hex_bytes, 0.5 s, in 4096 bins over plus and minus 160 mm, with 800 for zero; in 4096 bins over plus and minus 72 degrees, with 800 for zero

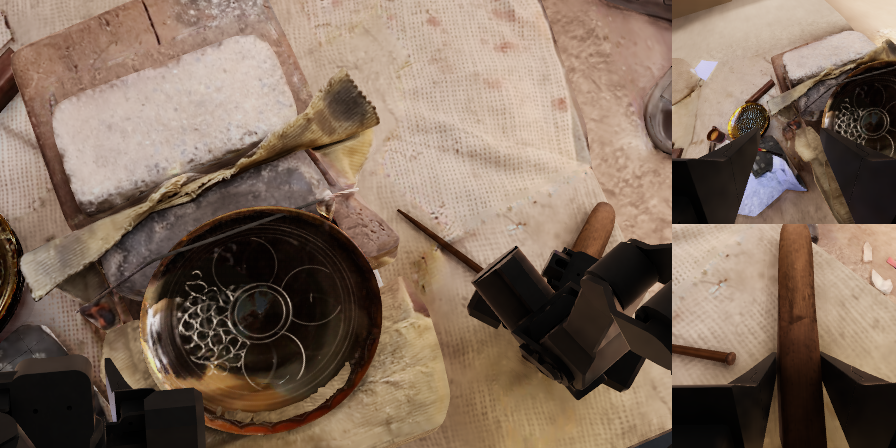R 245 1180 251, 17 91 38, 89 2 -46, 32. L -195 774 119, -19 65 74, 98 15 12, 56. Camera 1193, 0 96 29, 100 0 0

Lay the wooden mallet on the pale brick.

9147D75DF8188097CBFFF8008008008008008005A0
